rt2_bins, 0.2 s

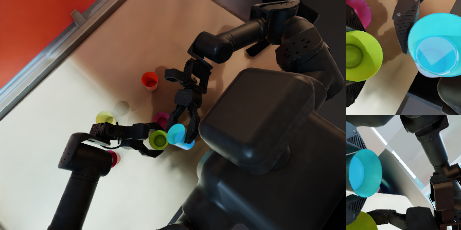R 145 68 231, -43 89 -13, 69 23 -69, 73. L 201 106 115, -50 -39 -77, -61 79 0, 75. Camera 138 111 824, 13 -16 -98, -77 -63 0

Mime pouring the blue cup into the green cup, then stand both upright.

0 133 135 131 122 153 121 118 130 129 128 128 129 138 118
